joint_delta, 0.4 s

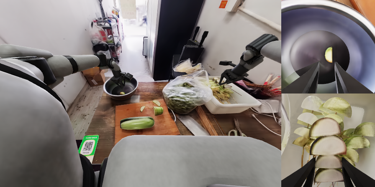R joints -58 64 -40 -77 27 72 -54, 507 -476 152, 16 5 -99, 22 -98 -1, 44. L joints -68 44 -66 -73 0 -10 -75, 548 203 87, -8 -17 -98, -90 45 0, 28. Torso joints 499. Base. Camera 63 61 500, 70 1 -71, 1 -100 0

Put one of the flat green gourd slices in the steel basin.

R514499485513547469554496 L402566406235526707526540 B500500501
